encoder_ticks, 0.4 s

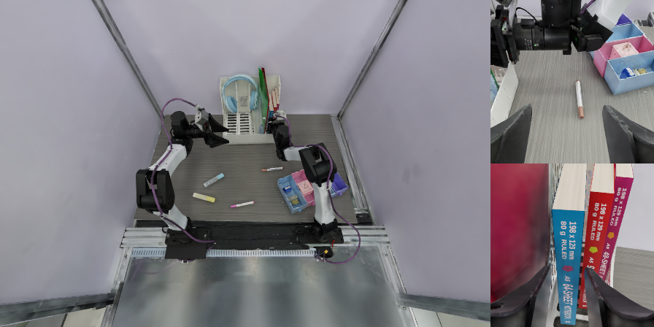R joints 22 126 73 56 13 -1, 584 -116 156, 99 16 5, 16 -99 0, 29. L joints -4 95 68 26 83 -1, 372 112 294, 5 -100 0, -100 -5 3, 58. Camera -167 10 966, 50 2 -86, 0 -100 -3
2294,3481,2880,2687,2191,2037,29,2007,3130,2822,2349,2993,2042,58

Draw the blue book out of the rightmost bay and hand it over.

2288,3504,2925,2652,2179,2037,30,2007,3130,2822,2349,2993,2042,57
